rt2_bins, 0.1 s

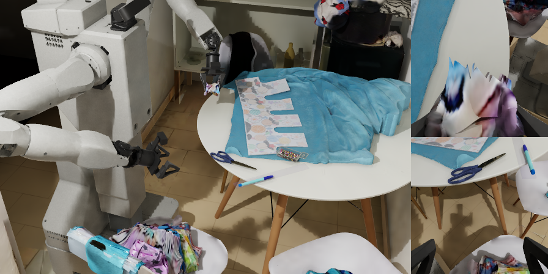R 352 -208 97, 58 66 -48, 71 -69 -11, 88. L 326 313 119, 20 -56 -80, -90 -42 8, 59. Camera 931 -1452 1140, -28 78 -56, 94 34 0

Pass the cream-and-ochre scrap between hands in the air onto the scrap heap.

0 133 146 132 135 123 140 0 136 117 134 110 121 121 100
